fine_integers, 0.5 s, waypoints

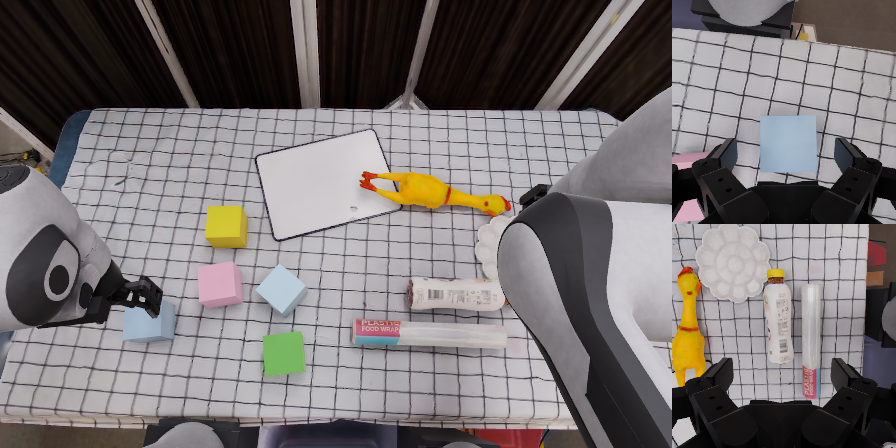R 331 -248 309, -1 0 -100, -100 2 1, 85. L 242 358 136, -28 -6 -96, -18 98 -1, 85. Camera 159 1 833, 37 1 -93, 6 -100 1
33118,-24793,30865,21953,-22363,-58,8495,24244,35760,13610,2489,-28377,488,8489

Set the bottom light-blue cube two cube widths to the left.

33119,-24794,30867,21953,-22363,-58,8495,24066,35902,14432,2482,-28307,409,8454
